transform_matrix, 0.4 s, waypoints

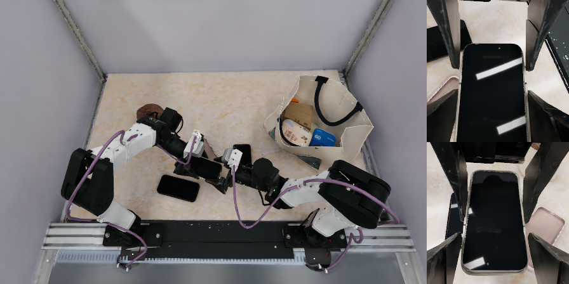R 191 32 137, 35 93 -8, 93 -35 5, 74. L 206 70 131, -31 -82 -48, -94 34 2, 75. Camera -163 -5 955, 49 4 -87, 1 -100 -4
right matrix: -0.018 0.935 0.354 0.191 0.091 -0.351 0.932 0.032 0.996 0.049 -0.079 0.137; gripper: 0.074
left matrix: -0.146 -0.940 -0.307 0.206 -0.458 0.340 -0.822 0.070 0.877 0.020 -0.480 0.131; gripper: 0.075

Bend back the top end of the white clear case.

right matrix: 0.025 0.938 0.345 0.189 0.145 -0.345 0.928 0.030 0.989 0.027 -0.144 0.120; gripper: 0.073
left matrix: -0.147 -0.939 -0.312 0.206 -0.442 0.344 -0.828 0.068 0.885 0.016 -0.465 0.132; gripper: 0.060
